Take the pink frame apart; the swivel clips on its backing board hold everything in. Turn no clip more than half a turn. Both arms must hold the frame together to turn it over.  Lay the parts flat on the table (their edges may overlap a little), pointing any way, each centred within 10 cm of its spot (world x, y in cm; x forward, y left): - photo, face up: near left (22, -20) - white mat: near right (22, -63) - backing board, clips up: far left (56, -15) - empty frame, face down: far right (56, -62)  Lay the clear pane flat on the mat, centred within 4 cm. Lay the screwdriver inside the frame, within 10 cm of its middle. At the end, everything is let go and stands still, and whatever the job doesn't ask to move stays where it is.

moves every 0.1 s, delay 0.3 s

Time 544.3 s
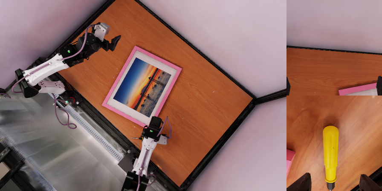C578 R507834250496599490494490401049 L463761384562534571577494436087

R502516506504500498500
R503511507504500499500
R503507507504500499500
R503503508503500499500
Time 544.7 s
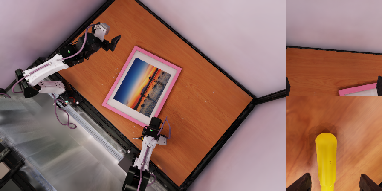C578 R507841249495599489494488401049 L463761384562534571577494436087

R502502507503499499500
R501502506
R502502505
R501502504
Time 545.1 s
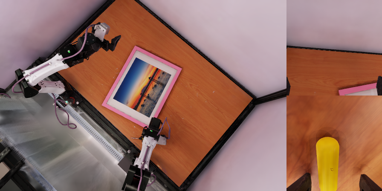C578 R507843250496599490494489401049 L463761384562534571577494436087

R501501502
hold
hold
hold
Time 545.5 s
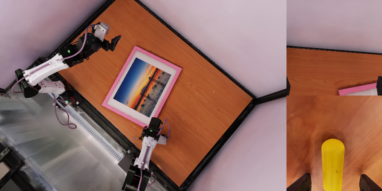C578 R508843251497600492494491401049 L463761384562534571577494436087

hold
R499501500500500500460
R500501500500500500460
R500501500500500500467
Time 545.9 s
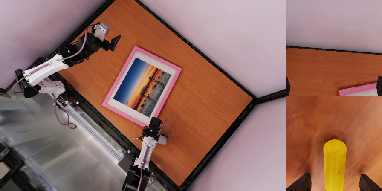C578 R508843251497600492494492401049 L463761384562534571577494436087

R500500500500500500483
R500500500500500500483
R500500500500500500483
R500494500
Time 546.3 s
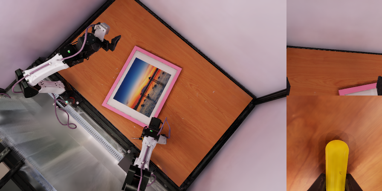C578 R508843251497600492494492401018 L463761384562534571577494436087

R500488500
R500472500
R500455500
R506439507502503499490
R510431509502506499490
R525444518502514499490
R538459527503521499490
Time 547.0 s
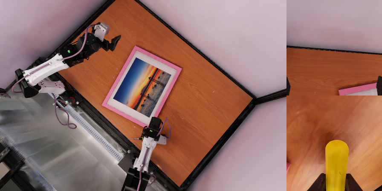C578 R508837252497600493494493400018 L463761384562534571577494436087

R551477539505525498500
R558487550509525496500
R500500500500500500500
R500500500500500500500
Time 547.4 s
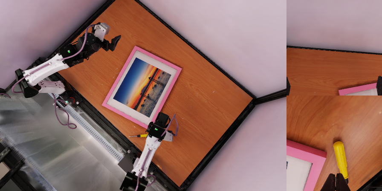C578 R517821260499600498482498402000 L463761384562534571577494436087

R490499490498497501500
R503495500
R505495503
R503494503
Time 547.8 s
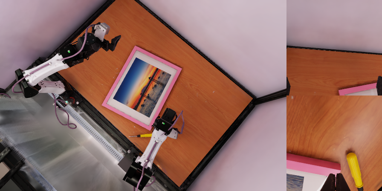C578 R522823263498600497474497403000 L463761384562534571577494436087

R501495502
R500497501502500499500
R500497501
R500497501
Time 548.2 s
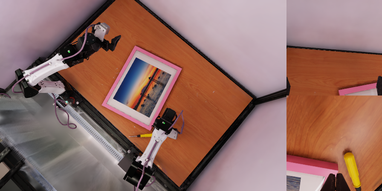C578 R521824263497600495474495404000 L463761384562534571577494436087

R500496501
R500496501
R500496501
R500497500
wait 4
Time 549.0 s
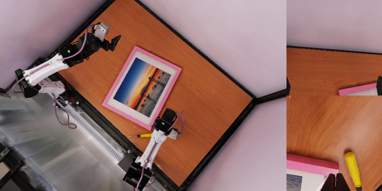C578 R521823263498600497474497404000 L463761384562534571577494436087

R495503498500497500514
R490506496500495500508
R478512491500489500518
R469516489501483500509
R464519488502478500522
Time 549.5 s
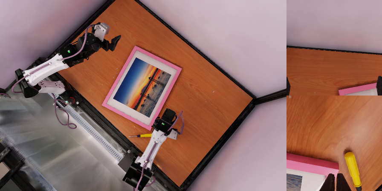C578 R520823262498600497475496403011 L463761384562534571577494436087

R464520489502476500514
R473516494502480500514
R480513497502484500506
R491507501502491500500
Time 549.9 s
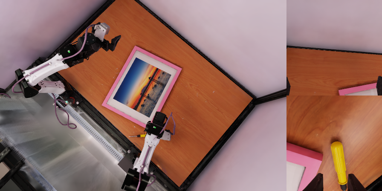C578 R511828258499600496491496400028 L463761384562534571577494436087

R496504502502495500500
R499501503501497500500
R499501503
R499501502
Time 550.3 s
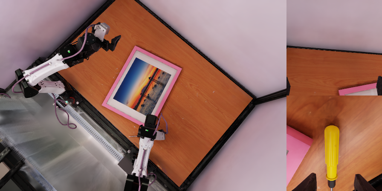C578 R505832256499600497506497400037 L463761384562534571577494436087

R499501502
hold
hold
hold
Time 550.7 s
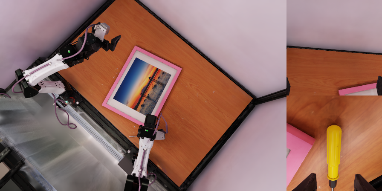C578 R505832256499600498507498400037 L463761384562534571577494436087

hold
hold
hold
hold
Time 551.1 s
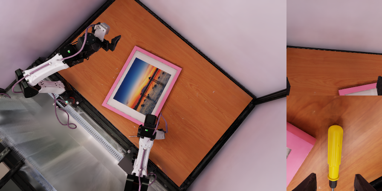C578 R504832257499600497508498400037 L463761384562534571577494436087

R500506501
R500512502501501500500
R500520503
R500525503
R500523503
R500521504
R500517503503502500500
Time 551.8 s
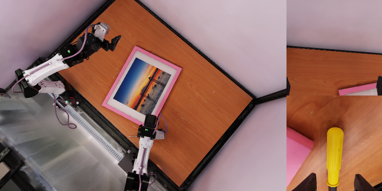C578 R504836256499600497508497400037 L463761384562534571577494436087

R501515503503502500500
R501510502
R501506503
R500503502
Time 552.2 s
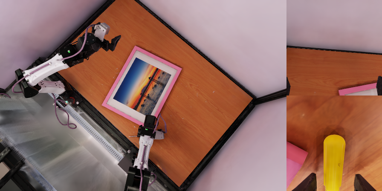C578 R504843256499600497509497400037 L463761384562534571577494436087

R500503501
R500503501
R500503501
R500503501
R500503501
R500503501
R500503501
R500503501
R500503501
R500503501
R500503501501502500462
R500502501501502500462
R500502499500502500479
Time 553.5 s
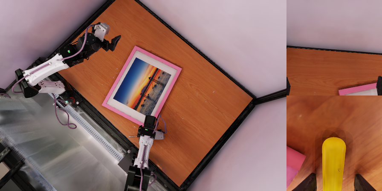C578 R504843256499600497509497400037 L463761384562534571577494436087

R499502498499502500483
R499502498499501500482
R499502498499501500483
R500502497
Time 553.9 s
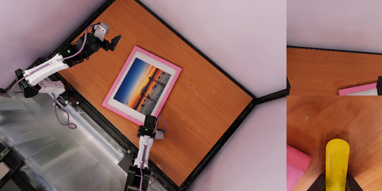C578 R504843257500600499508499400018 L463761384562534571577494436087

R500502497
R499502497
R499502497
R499502497
R500502497
R500502497
R500502497
R499502497
R499496497
R499490497
R500474498
R500457498
R506439505501504500490
R512430511503508499490
R527443519503517499490
R541458525503525499490
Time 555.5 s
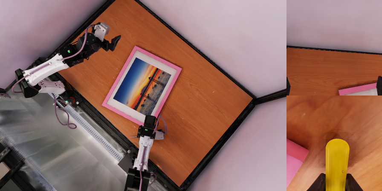C578 R504838257500600498508498400018 L463761384562534571577494436087

R555476535505529499490
R563485545508529497490
R567487554512526495490
R571485562515524492490
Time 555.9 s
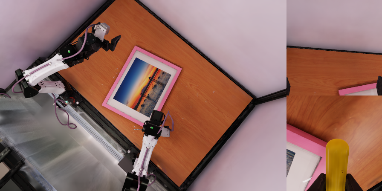C578 R513823265501600504491504400018 L463761384562534571577494436087

R574484566516521491490
R576483566517520491490
R577483565517519490490
R577482564517518490490
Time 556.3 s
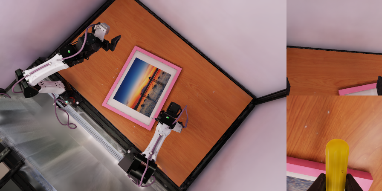C578 R532823277504600506465507407018 L463761384562534571577494436087

R576482563516516490490
R577481562516516490490
R574485558515514491490
R570489554515513491490
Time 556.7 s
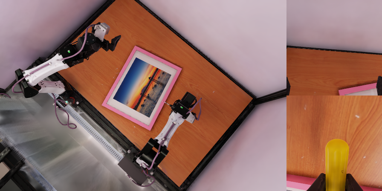C578 R553824295512598516450520416018 L463761384562534571577494436087

R558500545512511493490
R548508537511508494490
R535516528508506495490
R528518523508504495490
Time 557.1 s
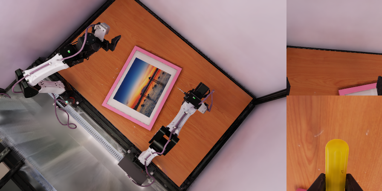C578 R573825312520595524441531425018 L463761384562534571577494436087

R525518521507503494490
R524518521508502494490
R521514517507502494490
R519511514506502495490
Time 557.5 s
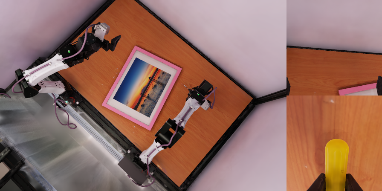C578 R580837318521594525438533429018 L463761384562534571577494436087

R515502510505502496490
R512502506503501497490
R509502503502501498490
R508502502
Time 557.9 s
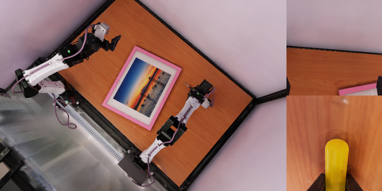C578 R583842322525593529438538431018 L463761384562534571577494436087

R508502501
R508502501
R507502500
R505502500
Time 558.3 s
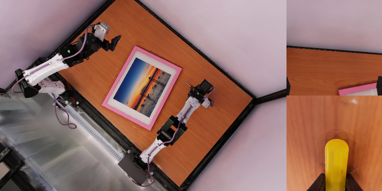C578 R584842323526592530439540431018 L463761384562534571577494436087

R504502500
R502502499
R501502499
R500502498
